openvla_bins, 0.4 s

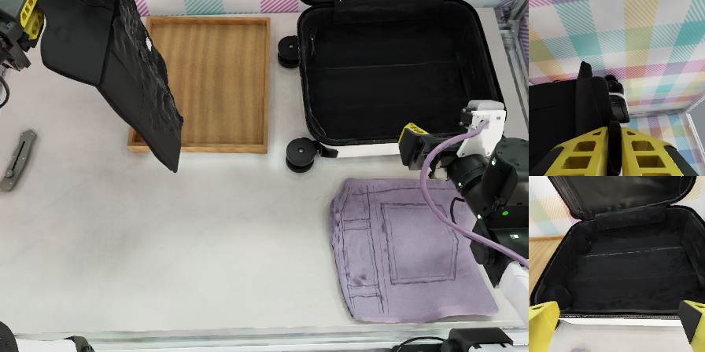R 282 -75 763, -18 -69 70, 98 -5 19, 93. L -307 -236 626, 51 -79 33, 8 -34 -94, 9. Camera 870, -1 -39 -92

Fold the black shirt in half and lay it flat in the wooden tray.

128 128 128 128 128 128 255 128 94 145 127 127 129 0
